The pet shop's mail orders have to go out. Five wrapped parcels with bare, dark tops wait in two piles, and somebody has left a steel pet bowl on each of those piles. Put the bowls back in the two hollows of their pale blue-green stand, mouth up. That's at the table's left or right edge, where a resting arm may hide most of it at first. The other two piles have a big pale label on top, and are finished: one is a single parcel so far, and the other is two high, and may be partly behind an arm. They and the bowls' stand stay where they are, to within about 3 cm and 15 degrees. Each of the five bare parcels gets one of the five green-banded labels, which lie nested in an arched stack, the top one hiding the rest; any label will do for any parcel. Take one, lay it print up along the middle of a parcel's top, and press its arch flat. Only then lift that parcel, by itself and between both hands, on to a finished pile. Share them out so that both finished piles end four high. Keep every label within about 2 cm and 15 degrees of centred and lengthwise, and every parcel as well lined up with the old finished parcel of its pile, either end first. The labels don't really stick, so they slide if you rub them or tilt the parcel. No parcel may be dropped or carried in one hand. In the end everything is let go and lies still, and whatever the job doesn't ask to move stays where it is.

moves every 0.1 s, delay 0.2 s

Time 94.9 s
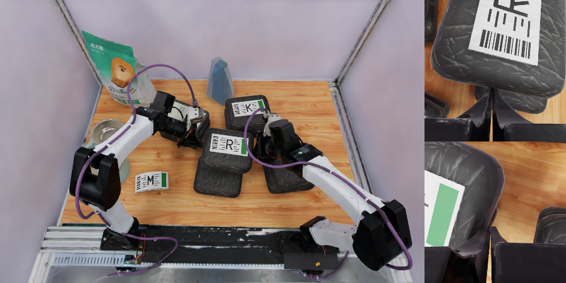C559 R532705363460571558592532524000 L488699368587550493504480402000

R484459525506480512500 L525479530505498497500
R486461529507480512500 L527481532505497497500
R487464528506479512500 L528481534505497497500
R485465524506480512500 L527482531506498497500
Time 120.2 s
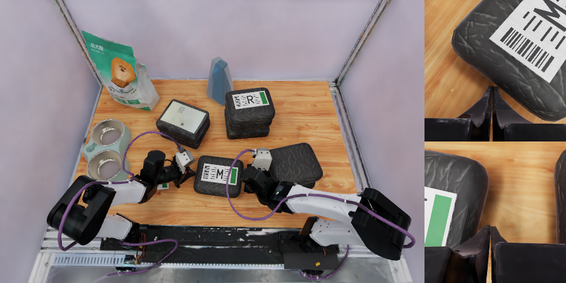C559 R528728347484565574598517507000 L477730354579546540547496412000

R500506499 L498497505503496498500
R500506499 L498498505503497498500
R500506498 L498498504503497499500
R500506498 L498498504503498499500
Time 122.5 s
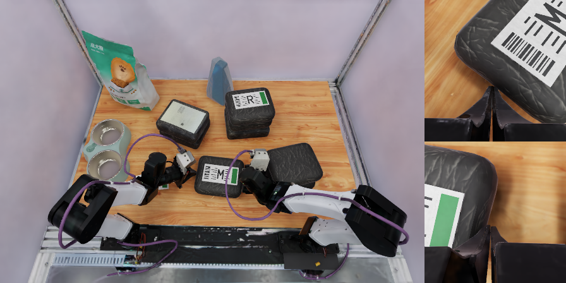C559 R526730347481566573598519509000 L478729354579543543549497413000

R462466508505494515500 L518477497503505493500
R463458508505494516500 L518469498504505492500
R462451507505494516500 L519460500505506492500
R463445507505494517500 L519455500505506492500
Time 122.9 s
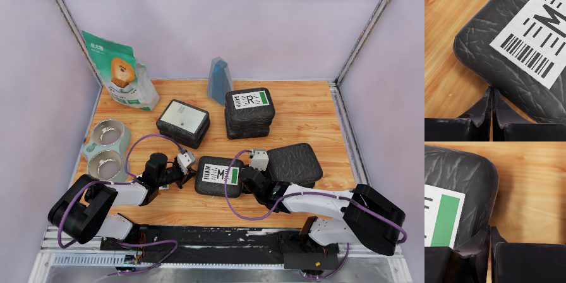C559 R525730347481566573598518509000 L479729354579544544550497413000

R464441507506494517500 L519451501505507492500
R465444506506495518500 L519454500505507492500
R465448506506495517500 L519460497504508493500
R465454507505495518500 L518468496503508493500
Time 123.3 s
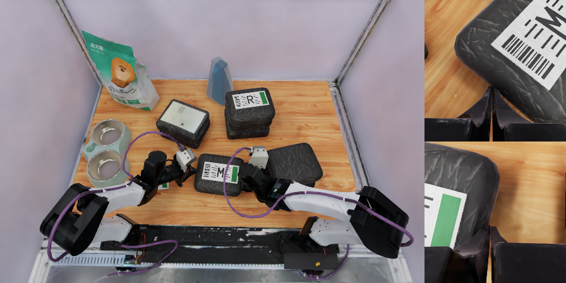C559 R525726347481567572598517510000 L479724355578543545551498414000

R465458507505495518500 L518472496503508493500
R464459507506495518500 L518474496504508493500
R465459507506495518500 L519473497504508492500
R465459508507496518500 L519472497505508492500
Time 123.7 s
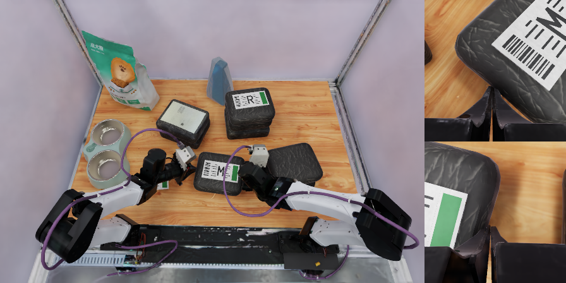C559 R525724347481567571598517511000 L479722355578544545551497414000

R465458508507496518500 L519472497505508492500
R466460508507496518500 L518473497505508492500
R466462508507496518500 L518474496504508492500
R465463508507496518500 L518475496504508493500
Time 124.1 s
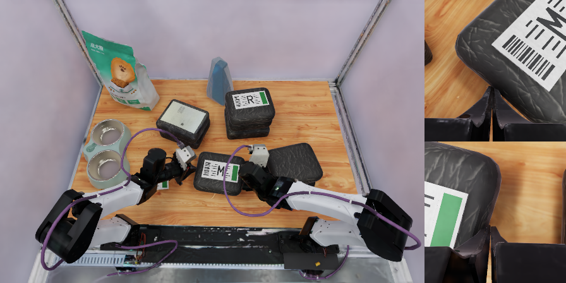C559 R525723347480567571598517511000 L479721355578543545551497414000

R465463508506496518500 L518475496504508493500
R466462510506497517500 L517471497505509492500
R466460511506498517500 L516468497505511492500
R465456513506500516500 L514461499506511492500
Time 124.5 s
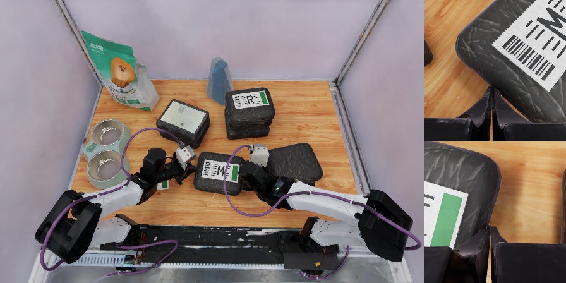C559 R525723347480567571598517511000 L479721355578543545551497414000

R465453516507501515500 L512455502506512493500
R466446519507503514500 L510447502506513493500
R468444521506505513500 L509444501505514494500
R470441522505506512500 L507445499502515495500
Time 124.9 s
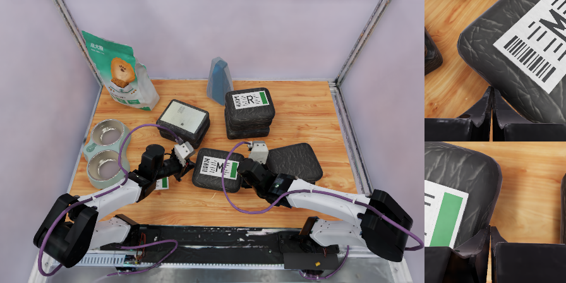C559 R524718348481566572598517510000 L478716358577542548553499415000

R472440523505506511500 L506448498500516495500
R471441526504506511500 L504455499497518496500
R471444529504506510500 L502460500495519496500
R468450533503507510500 L500467504494520496500
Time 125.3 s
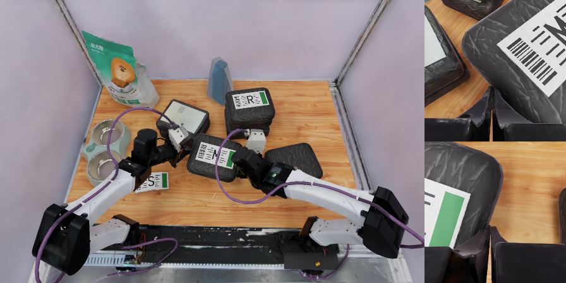C559 R520705353484565575598517506000 L475701365577540550554503416000

R466455535503507509500 L498473506493521496500
R464460537503507509500 L497478507493521496500
R464463539504507509500 L497479507493522495500
R470469531504506510500 L503484497493520494500
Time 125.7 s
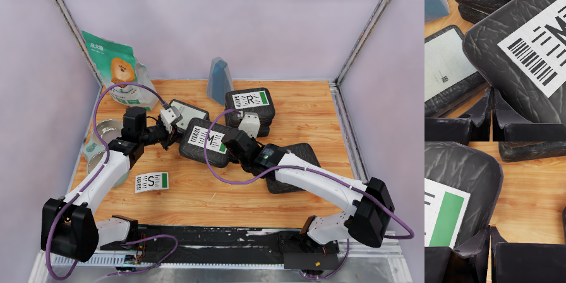C559 R514694361488565575599517501000 L469690376578540547551503414000

R470471532505506510500 L503484497493520493500
R470471533505507510500 L503484498493520492500
R471473531505506510500 L505485496493519491500
R469476534506507510500 L503487501494518491500
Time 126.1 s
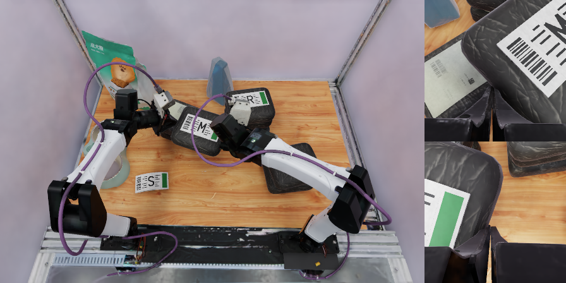C559 R508689369491566575599517497000 L464686385580543542546503411000

R468481535505507509500 L503491501493519490500
R472482530505507509500 L507491496493518490500
R469487534506507510500 L505495500493517489500
R470492533505507509500 L505500499492517489500
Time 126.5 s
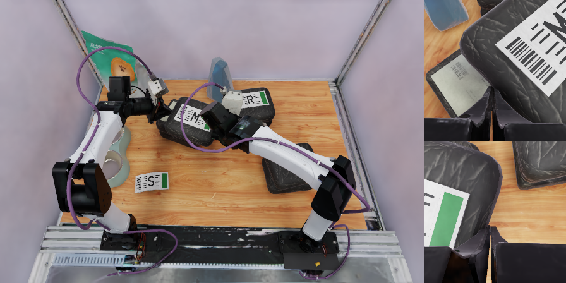C559 R502687377494565575598517493000 L458683395582543538541503409000

R472489531506507510500 L508497496492516488500
R470493535506507510500 L505500500492515488500
R470498534506507510500 L505504499491515487500
R472493531507507510500 L508499497492514487500
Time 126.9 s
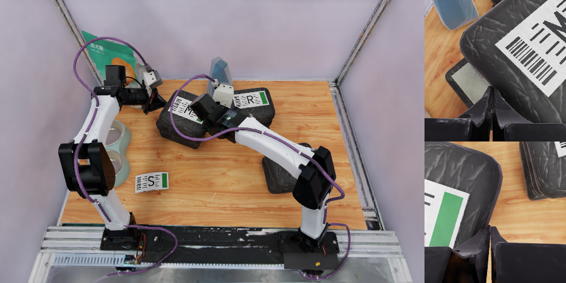C559 R496689384497566575598517489000 L454686404583544534537503407000

R471496534507508510500 L507502500492514487500
R471498534507508509500 L507503500491513487500
R470496536508508510500 L507502502492513486500
R471498535508507511500 L508505498491512486500
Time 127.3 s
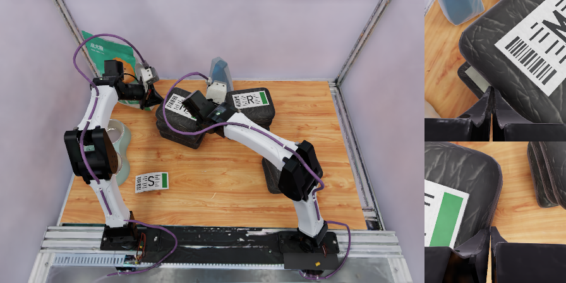C559 R491693391500566575597517485000 L449690412584545530532502405000

R476501528508506510500 L512509489489511486500
R480499523508506510500 L516508484489510486500
R484493519508505510500 L519501479490509485500
R485491517509505511500 L520499478491507485500
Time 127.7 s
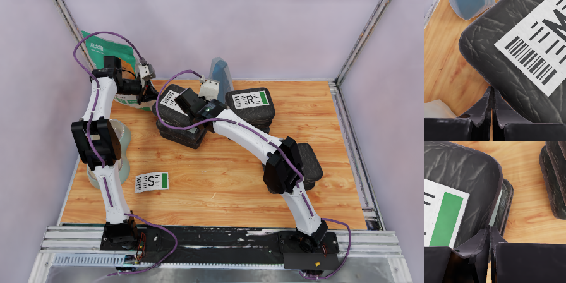C559 R486698397502566575597517482000 L445696420585546526528504404000

R486490516509504511500 L520498478491506485500
R487491515509504511500 L520499478491506486500
R487493514508504510500 L520498478491506486500
R487494513508504510500 L521497478491506486500
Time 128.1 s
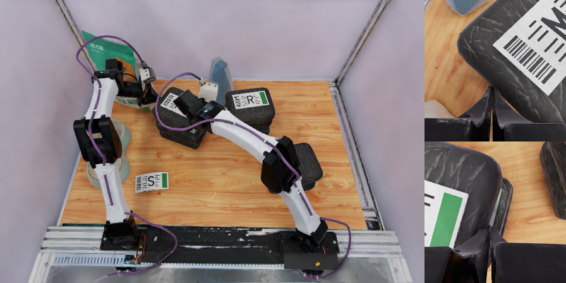C559 R486701398504566575597516481000 L444700421585546524526502403000

R487494512508503510500 L521500478491506486500
R487496512508503510500 L521501478490505486500
R487496511507503510500 L521500478490505487500
R487496509506502509500 L521499477490505487500
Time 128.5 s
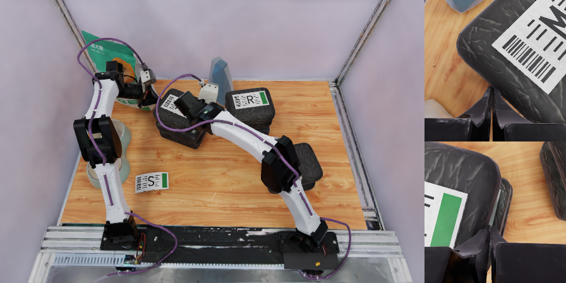C559 R486703399504566575597516480000 L444702420585546524526503403000

R487495507505502509500 L521498476489505488500
R488495507505502509500 L521498476489505488500
R488495507505502509500 L521497476488505489500
R487495507505502509500 L521497476488505489500
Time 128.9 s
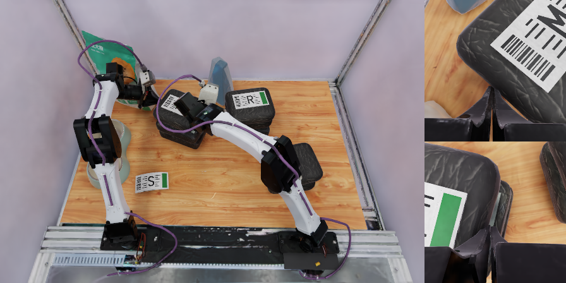C559 R486704399505565576596517480000 L444703421586544524526503403000

R488494506504501509500 L521497475488505489500
R488494506504501509500 L521497475488505489500
R487494506504501509500 L521497475488505489500
R487494506504501509500 L521497475488505489500
R488491506504501509500 L521493475488505489500
R488487506504501509500 L521488475488505489500
R488483506504502509500 L521483475488505488500
R488479506505502509500 L522478475488505488500
R488473506505501510500 L523473474489505488500
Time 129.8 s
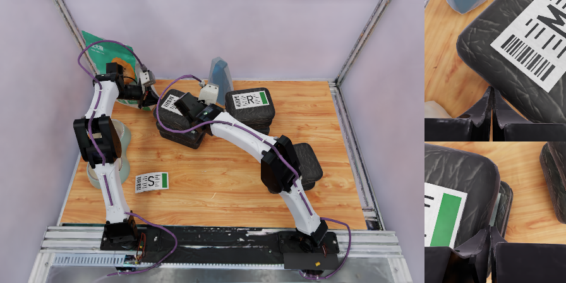C559 R486704399505564576596517480000 L444703421586544524526504403000

R487468505506501510500 L523471474490505488500
R487466504507501511500 L525472472490505488500
R487465503507501511500 L526471471491505488500
R486469502507500512500 L527473470491505488500
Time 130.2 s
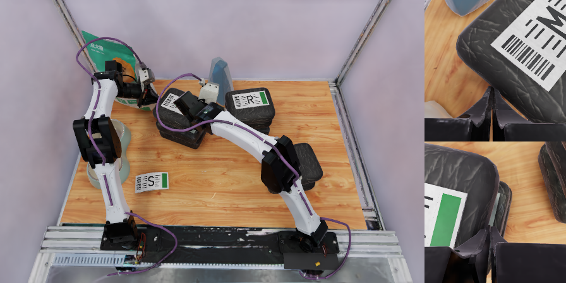C559 R486702399505565576596516479000 L444700420586544524526502403000

R486469500508500512500 L528474469492505488500
R486471499508500512500 L528476468493505489500
R486473499508500513500 L529477468493505489500
R485476500508500513500 L528481471494506489500
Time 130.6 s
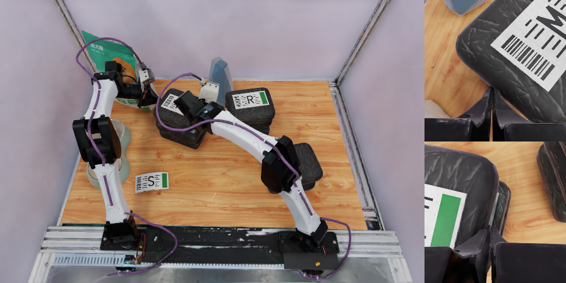C559 R487702399506565576597516479000 L444701419586544524526500404000

R483477501509499513500 L527484474494506490500
R482477502508499513500 L526485475494506490500
R482479502508499512500 L526486475493506490500
R482482501507499511500 L526486475493506490500
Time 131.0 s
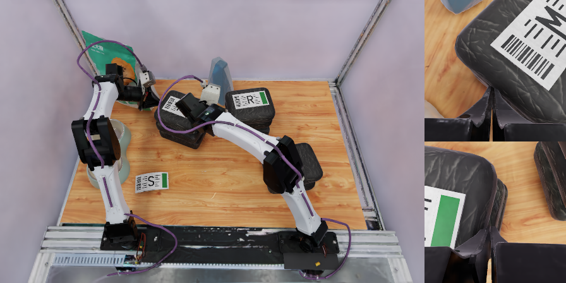C559 R488703398506565576597516479000 L445702418586544524527500404000

R482485500506499511500 L525489475492505490500
R483485500506499511500 L525489474492506490500
R483487500505499510500 L525490474491506491500
R483489500505499509500 L525492475490506491500
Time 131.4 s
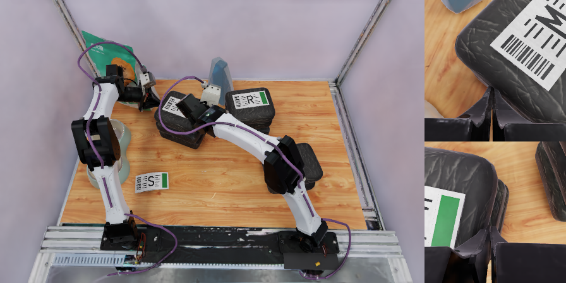C559 R488704398505564576596517479000 L445702418586544525527501404000

R483489500504499509500 L525492475490506491500
R483489500504499509500 L525492475490506491500
R483489500504499509500 L525492475491506491500
R483489500504499509500 L525492475490506491500
R483488500504499509500 L525492475490506491500
R483488500504499509500 L525492474490506491500
R483489500504499509500 L525492475490506491500
R483489500504499509500 L525492475490506491500
R486490499504499508500 L522492476491505491500
R489491499504500507500 L519492478491505492500
R496495498502500504500 L513494482493504493500
R504497497501501500500 L507496485494503495500
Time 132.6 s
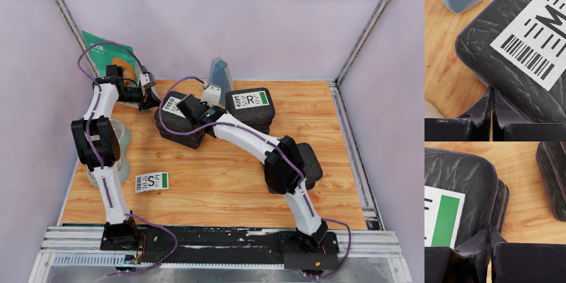C559 R488704398505564577596518479000 L445702418586544525527501404000

R511500495500501498500 L501497490495502496500
R518502493498501495500 L494498494496501497500
R519500490498500495500 L489497497496501497500
R520495488497499497500 L485498499495501497500
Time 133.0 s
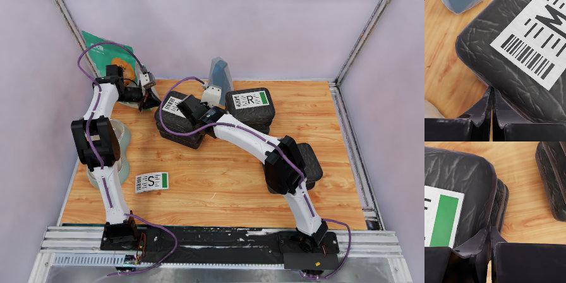C559 R488704397505564577596518479000 L445702418586544525527502404000

R520485487498497498500 L485492498495501497500
R519475488500495500500 L485488495494501497500
R524466489501492501500 L489477486493501496500
R533464489501490500500 L494469479493501496500
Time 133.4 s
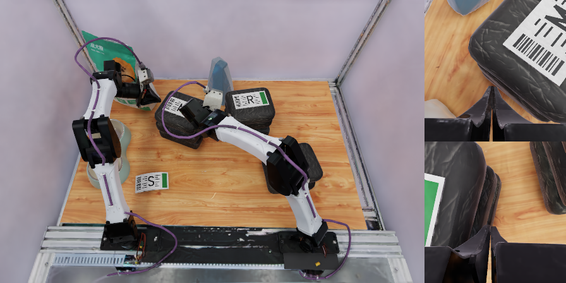C559 R490707394504567574597515482000 L443699421586544525526504403000

R547461489501488499500 L497467461491502498500
R555459488501488499500 L497467448491502499500
R556467487501488498500 L496472438492503501500
R552475486501488498500 L494472434495503503500
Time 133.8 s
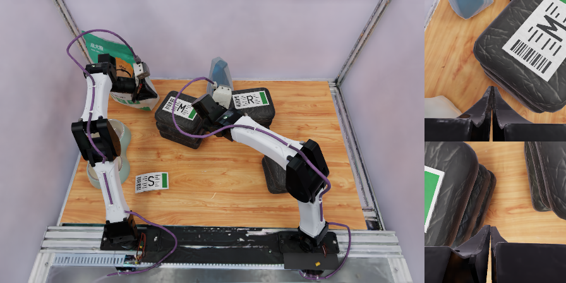C559 R498698391494567574598517492000 L441693419586545523524502403000

R548486485501488497500 L493475434497503505500
R533496488500491497500 L493485451497502505500
R533502488499492497500 L492498454496502506500
R535503488500492498500 L492507454495502506500
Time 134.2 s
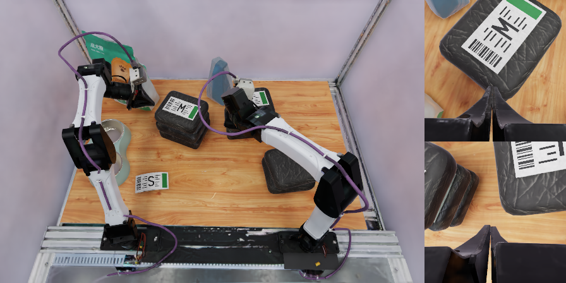C559 R513689387486566574598519502000 L441685403586548519521500402000

R545507485499491497500 L492513445494503507500
R540502489500494498500 L491505456497502506500
R537498489502492499500 L492506459499502506500
R535501488502491499500 L492513459498503506500
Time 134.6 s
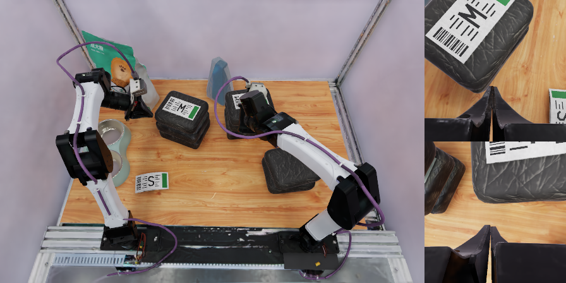C559 R524691384482567572598518508000 L441688392584553515519498402000

R543507484500490498500 L493524453496503507500
R536505488500492498500 L492519464498502506500
R535503488500492499500 L492520466499502507500
R533506485500490499500 L492522467500502507500
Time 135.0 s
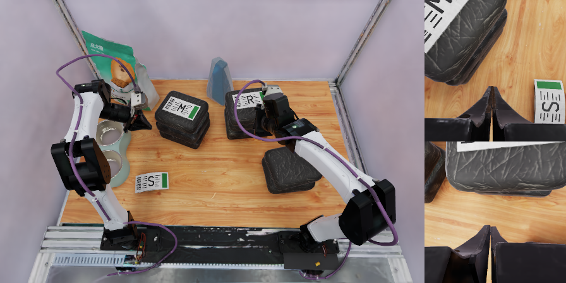C559 R536690381477566571597518514000 L440693381582557511516497401000

R540510482499489498500 L492530461498503507500
R534508485499491498500 L492523468499502506500
R532507484499490498500 L492523469499502505540
R531510481498488498500 L492524468500502505540
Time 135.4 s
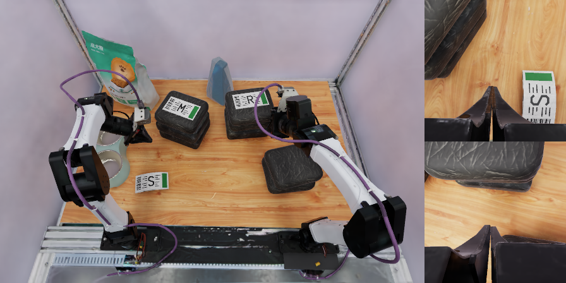C559 R548690379473565571596518520000 L440701372579561509514497401000

R539515477497488498500 L493530461499502505540
R533514479496491499500 L494523467498501504540
R530513477496489499500 L494521469499501503540
R528514476496487500500 L494522469499500502528
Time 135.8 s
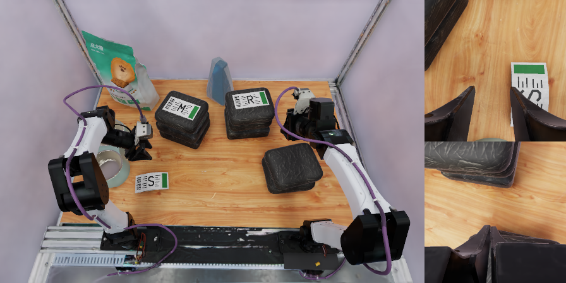C559 R560690377470564571595517526000 L439709363576564508512498401050

R534516474495486500500 L494528462499500501507
R528515476495489500500 L495521468
R524514475495488500500 L495516474
R524514476495486501500 L496513479
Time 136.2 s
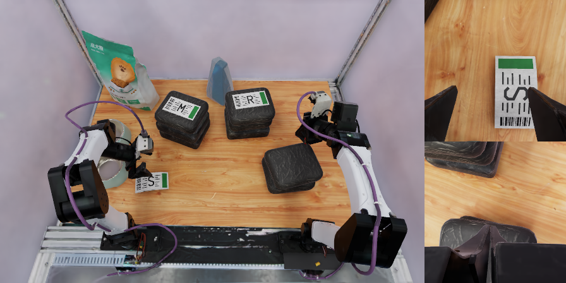C559 R572691374466564569594516531000 L438717355575565508512498401085

R531513475496486502500 L497516476
R526511480496489502500 L498512477497501500500
R522510481497487503500 L498508482497501500500
R521509481498486503500 L498504486497500500500
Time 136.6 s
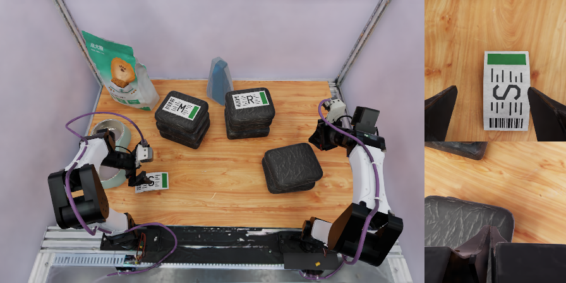C559 R584695369463565566592515537000 L438721351575565509512500401085

R525510481498486504500 L498504486496500500500
R520510482497489504500 L498503485496500500500
R509512483497488504500 L499502486496500500500
R500513485498489505500 L499502486495500500500
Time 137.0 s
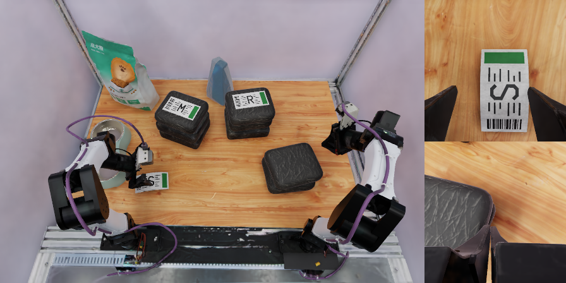C559 R594697367459566562589514544000 L437723351575566510511502401085

R500513486498490505500 L499501486495500499500
R501513487498493506500 L499501485495500499500
R500511488498494506500 L500501485495500499500
R497507490498495506500 L501500487495500499500
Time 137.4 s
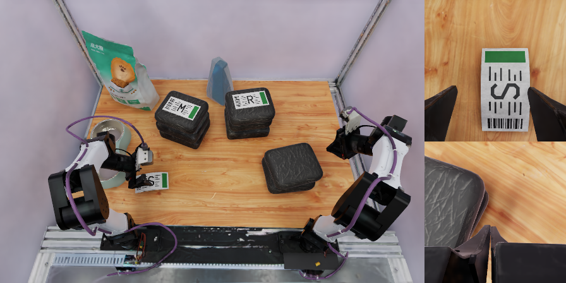C559 R598702364454567558584513552000 L437723351575566510511502401085

R495507491498495506500 L501499492496500499500
R493507492497496507500 L501499496
R493508492497497507500
R493508492497497508500
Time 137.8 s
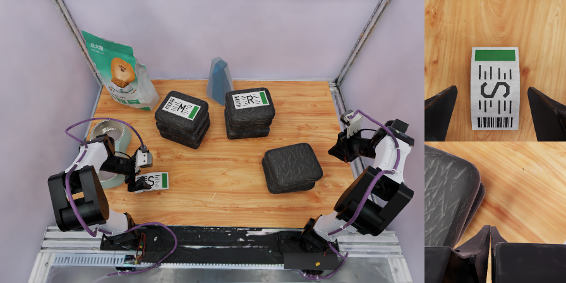C559 R600705364452567556582511556000 L437723347575566507511498401085

R492505492497498508500
R491504491497499508500
R490502491496499508500
R490501491496500508500
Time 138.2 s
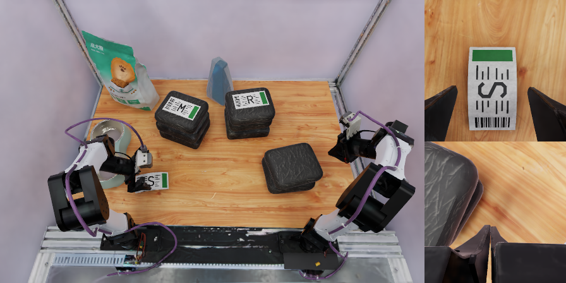C559 R601707364451567555581511558000 L437723347575566507511497401085

R490501491496500508500
R490501491496500508500
R491501492496500507500
R493501493497500506500
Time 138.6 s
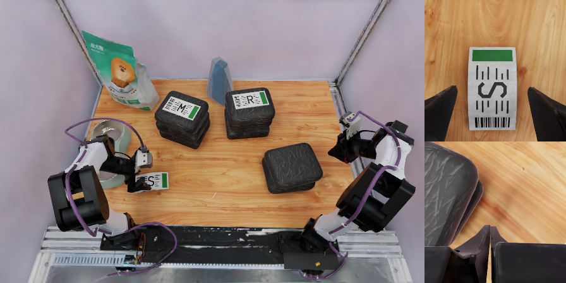C559 R601707364450567555580511559000 L437723347575566507511497401085

R495501495498500504500
R497500497
hold
hold
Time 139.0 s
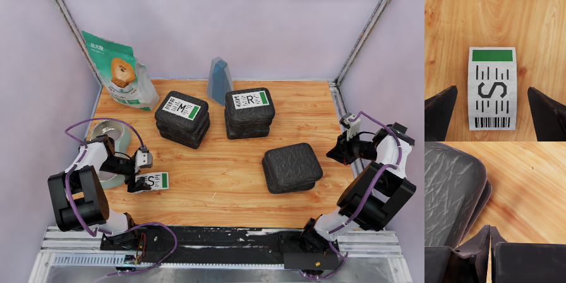C559 R599707362447565554580517558000 L437723347575566507511497401085

hold
hold
L500504501
L500507501
L500512500
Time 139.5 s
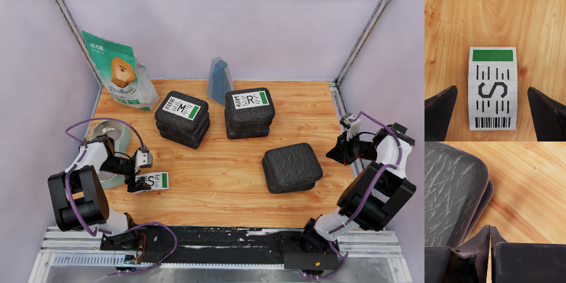C559 R598707362446565553579518558000 L437723347575566507511498401085

L501514499
L501515496
L502515495
L502512495
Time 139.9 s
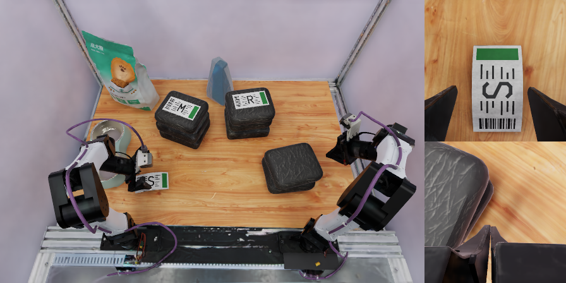C559 R598707362446565553579518558000 L437726348575566508511499401085

L502512495
L502512495
L502512495
L502509494
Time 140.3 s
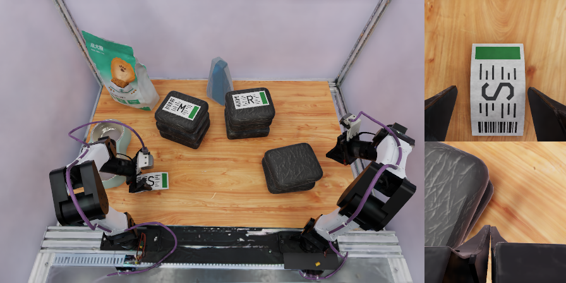C559 R598707362446565553579518558000 L437728348575566508511499401085

L502506495
L502504494
L502504494
L502504493
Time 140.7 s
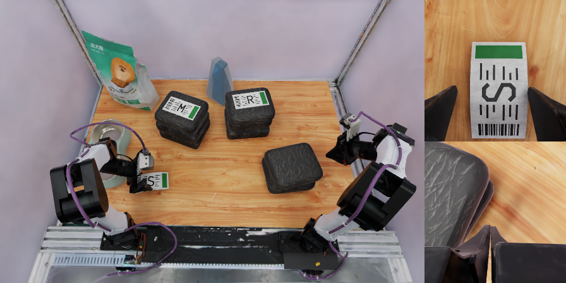C559 R598707362446565553579518558000 L437730349575566508511500401085

L502503494
L501502496
L501501498
hold
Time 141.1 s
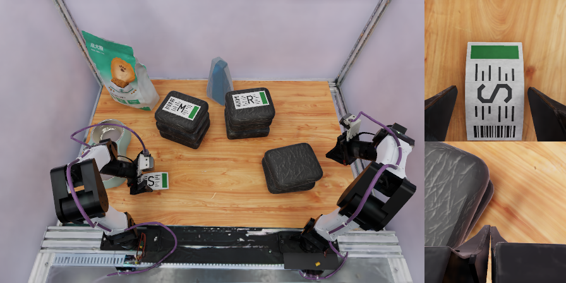C559 R598707362446565553579518558000 L437731347575566507511498401085

hold
hold
hold
L500500500501500500466
L500500501501500500466
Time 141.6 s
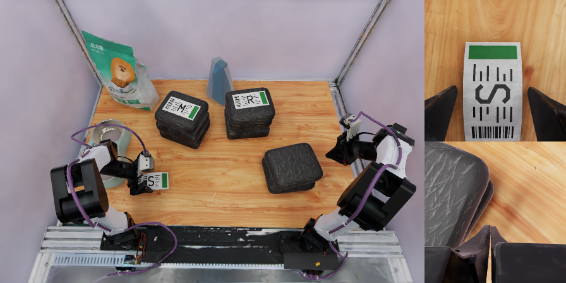C559 R598707362446565553579518558000 L437731347575566507511498401085

L500499500501500500476
L500499501501500500483
L500499501501500500483
L500499501501500500483
